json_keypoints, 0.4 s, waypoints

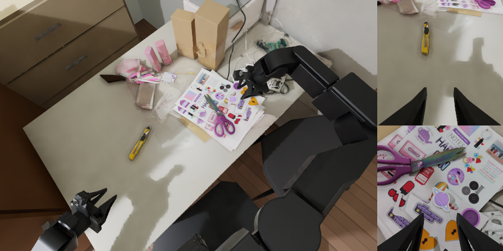R 480 -456 63, 25 43 -87, 88 -46 3, 45. L 469 129 97, 30 -73 -61, -93 -37 0, 38. Base. Camera 260 -96 722, 34 -17 -92, -62 -78 -9
{"right": {"points": [449.6, -507.1, 166.6, 451.5, -440.6, 61.5, 508.9, -470.8, 63.5]}, "left": {"points": [433.7, 216.7, 170.3, 442.3, 118.1, 96.5, 496.0, 139.7, 96.6]}, "base": [0.0, 0.0, 0.000]}

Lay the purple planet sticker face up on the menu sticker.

{"right": {"points": [451.6, -504.0, 155.4, 453.1, -437.4, 50.3, 511.2, -468.7, 52.0]}, "left": {"points": [433.7, 216.8, 170.2, 442.0, 118.1, 96.4, 496.2, 139.9, 96.5]}}
